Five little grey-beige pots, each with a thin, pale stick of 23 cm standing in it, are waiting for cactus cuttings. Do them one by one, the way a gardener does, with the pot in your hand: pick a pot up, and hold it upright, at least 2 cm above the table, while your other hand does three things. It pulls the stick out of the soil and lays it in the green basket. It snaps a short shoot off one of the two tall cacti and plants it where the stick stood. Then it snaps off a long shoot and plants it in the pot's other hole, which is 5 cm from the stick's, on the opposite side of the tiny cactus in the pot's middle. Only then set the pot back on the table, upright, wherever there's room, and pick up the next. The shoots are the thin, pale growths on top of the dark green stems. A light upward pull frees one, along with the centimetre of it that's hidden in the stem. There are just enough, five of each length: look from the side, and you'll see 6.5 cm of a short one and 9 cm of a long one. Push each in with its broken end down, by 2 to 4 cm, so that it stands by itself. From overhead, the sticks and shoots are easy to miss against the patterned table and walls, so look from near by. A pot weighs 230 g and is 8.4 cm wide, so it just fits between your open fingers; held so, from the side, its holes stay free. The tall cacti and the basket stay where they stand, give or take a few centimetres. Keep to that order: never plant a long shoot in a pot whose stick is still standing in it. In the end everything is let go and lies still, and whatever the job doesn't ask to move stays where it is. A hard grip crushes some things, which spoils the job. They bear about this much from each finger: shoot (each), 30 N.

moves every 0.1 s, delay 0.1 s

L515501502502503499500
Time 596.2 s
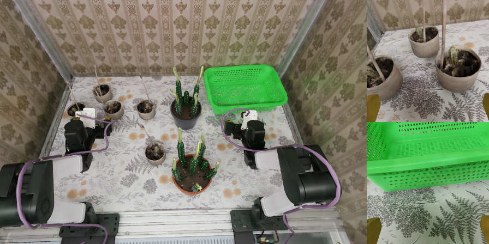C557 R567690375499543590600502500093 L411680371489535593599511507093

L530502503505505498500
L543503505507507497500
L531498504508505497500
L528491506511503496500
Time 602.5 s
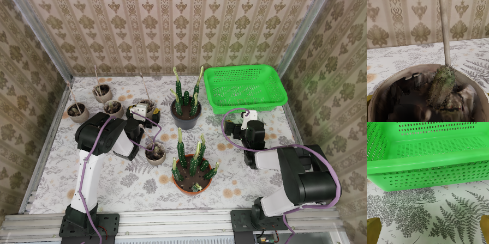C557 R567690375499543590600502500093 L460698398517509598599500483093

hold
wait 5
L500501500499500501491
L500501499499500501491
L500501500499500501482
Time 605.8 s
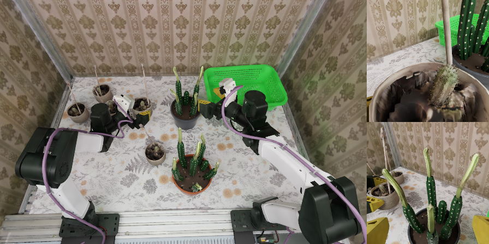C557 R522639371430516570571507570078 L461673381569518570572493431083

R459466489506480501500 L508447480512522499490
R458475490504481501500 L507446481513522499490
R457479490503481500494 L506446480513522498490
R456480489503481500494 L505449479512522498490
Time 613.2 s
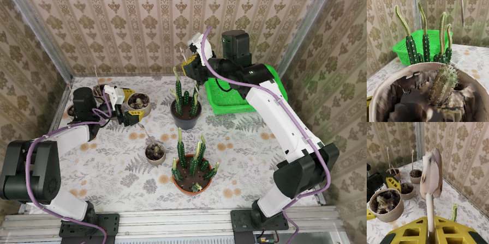C557 R502614379421536550552497585003 L464654370591510539540500408083

R535518490496502489500
R535518492497501489500
R541521497497502488500
R532518494496501490500
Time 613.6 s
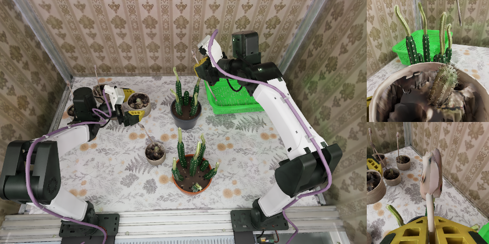C557 R514620384429545554556489582003 L464654370591510539540500408083

R528521497497500490500
R527525501498500490500
R533529509498500488500
R526529506496501491500
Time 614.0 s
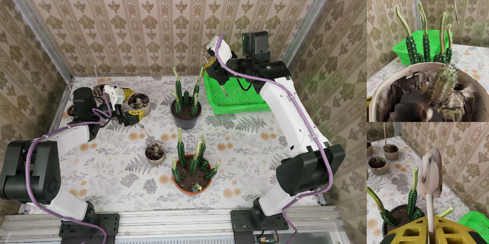C557 R523622387434548558556480580003 L464653370591510540540501408083

R524533508495500490500
R524531509496500489500
R530533513497501488500
R525526508496501491500
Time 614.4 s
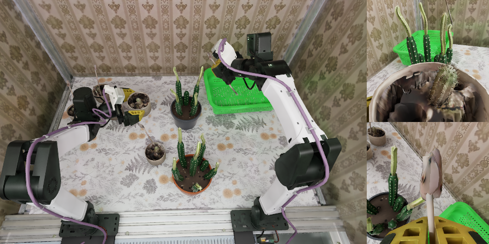C557 R529628393439552560555473579003 L464653370591510540540501408083

R523523509497502490500
R523520512498502489500
R527522518499503487500
R530527522498504486500
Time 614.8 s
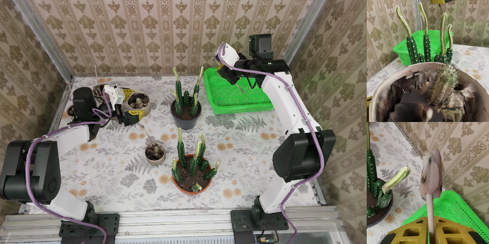C557 R537637401448558563553465577003 L464653370591510540540501408083

R530529522497505485500
R529527523497506484500
R527527522496506484500
R528529521495506484500
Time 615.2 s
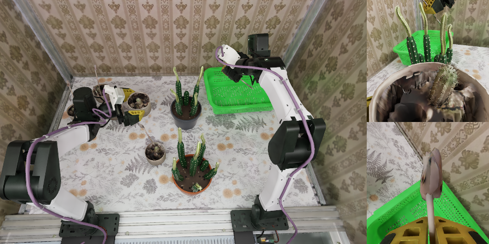C557 R545645411460563566551455573003 L464653370591510540540501408083

R529533519494506484500
R529538515492506484500
R529541512491506485500
R528541511491506486500
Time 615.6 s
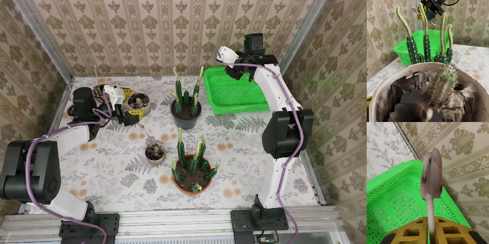C557 R551654421474568569547447571003 L464653370591510540540501408083

R527542509491506487500
R527542507492505487500
R526543507492505488500
R526541508493504489500
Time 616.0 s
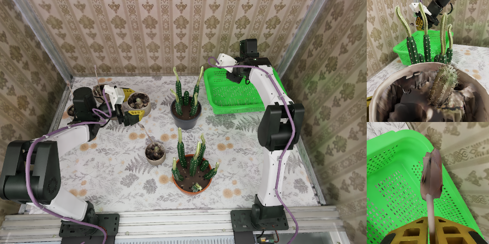C557 R556666426485574566542444571003 L464653370591510540540501408083

R525540510494504490500
R524538510495504490500
R519535507496503492500
R514531504497502495500
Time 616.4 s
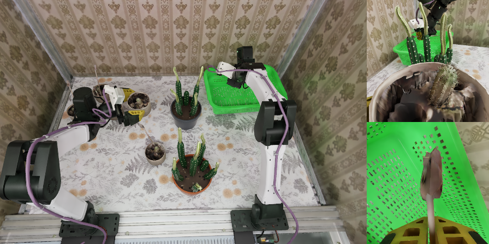C557 R562680430496578562538444574003 L464653370591510540540501408083

R511526502498502497500
R510523499497502498500
R509526495496502499500
R507530492494502500500
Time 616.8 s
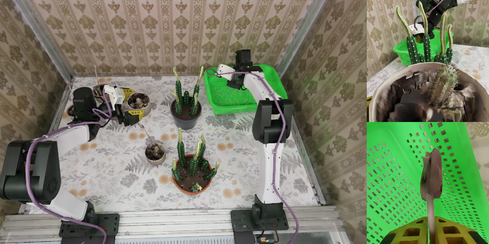C557 R564685434500577564536440572003 L464653370591510540540501408083

R506531490494502500500
R506529490494502500500
R506528490494502500500
R505526491494501501500
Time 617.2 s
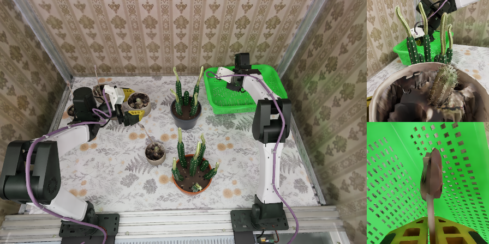C557 R565690434501577564535440572003 L464653370591510540540501408083

R505526490494501501500
R505526489494501501500
R505524489494501501500
R505521489494501501500
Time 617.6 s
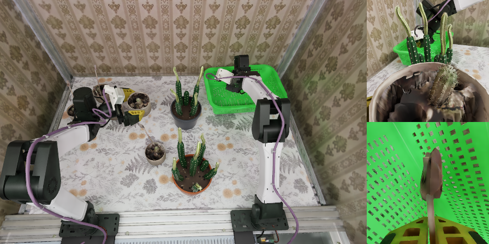C557 R565692434501577564535440572003 L464653370591510540540501408083

R505518490494501501500
R505518489493502501500
R505518488493502501500
R505518488493502501500
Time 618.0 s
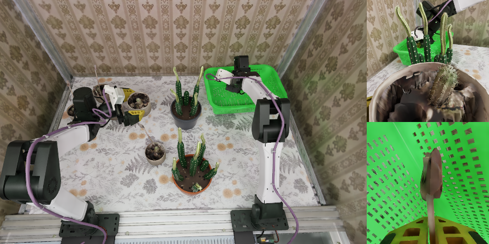C557 R565693434501577564535439571003 L464653370591510540540501408083

R504516489494501501500
R503513490494501501500
R501510492495501501500
R499506494497500501500
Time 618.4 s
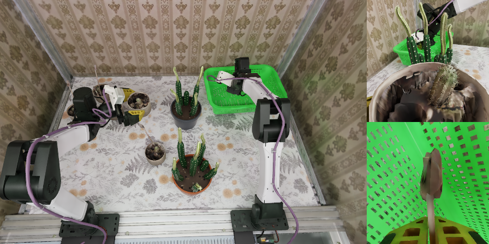C557 R566695433502578562536441573003 L464653370591510540540501408083

R498503496
R498500498
R499498499
R499497500
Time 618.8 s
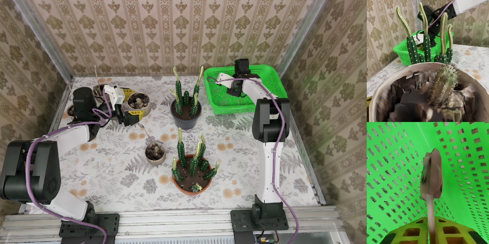C557 R567698431502580560536444574003 L464653370591510540540501408083

R499497500
R499497500
R499496501
R499495502
R499495502
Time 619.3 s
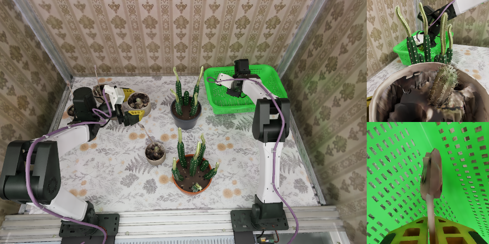C557 R567698431502581559536444575003 L464653370591510540540501408083

R499495502
R499495502501500500519
R499495502501500500519
R499495502501500500512
R499495502
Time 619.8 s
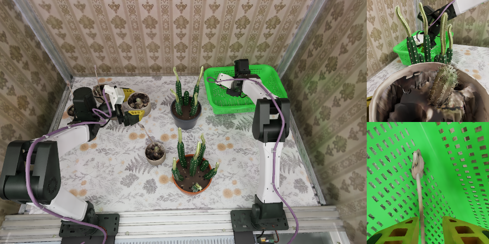C557 R567698431502581559536444575020 L464653370591510540540501408083

R499495502
R499495502
R499474498
R500453495
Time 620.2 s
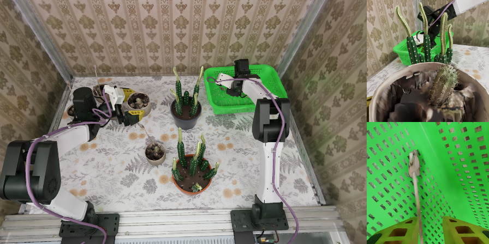C557 R567698431502581559536445575021 L464653370591510540540501408083

R499434492
R498418491503501501500
R490426480506502505500
R484443469507504509500
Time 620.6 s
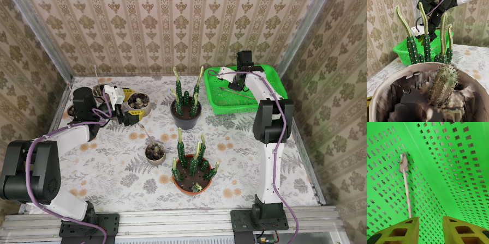C557 R567684430502581559537444574021 L464653370591510540540501408083

R480465462505504511500
R472477466507504514506
R468481472510504516506
R469480474511504517500
